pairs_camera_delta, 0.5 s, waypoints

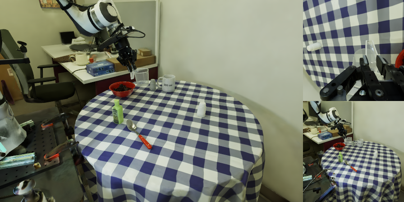R -101 -166 875, 36 90 23, -79 16 59, 23. Camera 468, 0 -88 -47

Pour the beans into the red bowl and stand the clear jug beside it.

position x=-7 y=+41 z=-14 rotation rx=+25.5 ry=+8.6 rz=+6.6 grip=-23
